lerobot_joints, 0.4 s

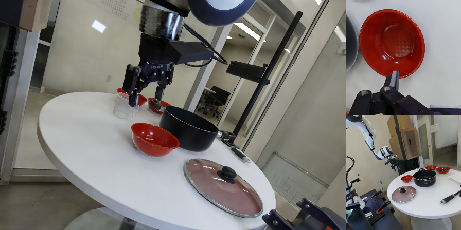R joints 22 24 5 -120 -32 140 31, 531 225 161, 13 -27 -96, -35 89 -29, 87. Camera 136 474 275, 73 -64 -24, -54 -75 38
{"j1.pos": 22.0, "j2.pos": 24.3, "j3.pos": 5.5, "j4.pos": -120.2, "j5.pos": -31.8, "j6.pos": 140.1, "j7.pos": 31.3, "grip.pos": 99}

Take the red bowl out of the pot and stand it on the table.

{"j1.pos": 21.9, "j2.pos": 23.6, "j3.pos": 5.6, "j4.pos": -120.9, "j5.pos": -31.6, "j6.pos": 140.1, "j7.pos": 31.0, "grip.pos": 100}
